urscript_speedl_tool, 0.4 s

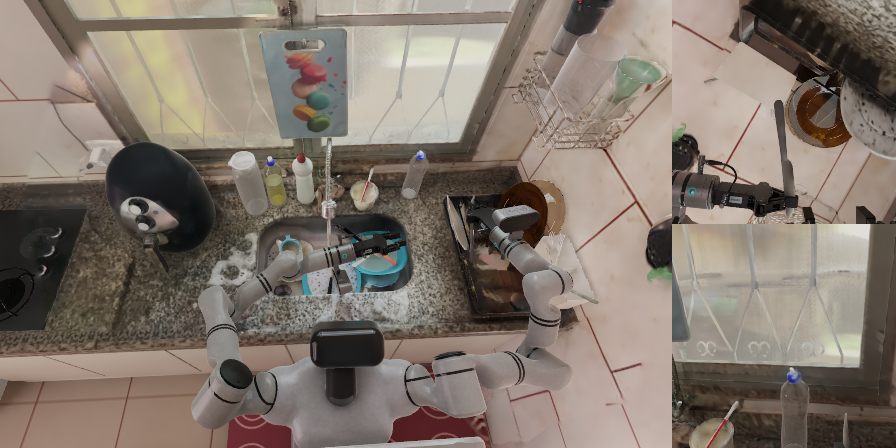R 388 842 585, -22 39 90, 97 2 23, 2. L 183 915 514, 96 -2 27, -22 51 83, 40. Camera 1150, 0 85 53, 100 0 0

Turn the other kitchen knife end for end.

speedl(in_tool([0.003, -0.108, 0.052, 0.04, -0.07, 0.00]), a=5) # right
rq_move(255) # right
speedl(in_tool([-0.005, 0.003, 0.004, -0.02, -0.01, -0.14]), a=5) # left
rq_move(97) # left
